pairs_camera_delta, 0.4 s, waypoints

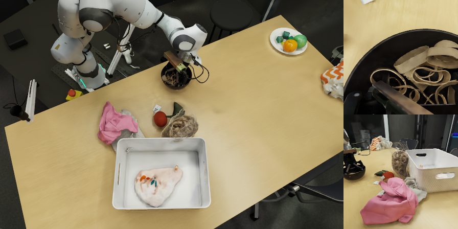R -2 -185 1297, -42 64 64, -58 -73 35, 88. Camera 1104, 0 -44 -90

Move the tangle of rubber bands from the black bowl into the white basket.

position x=-2 y=+0 z=-4 rotation rx=-0.2 ry=+0.1 rz=-0.1 grip=-1
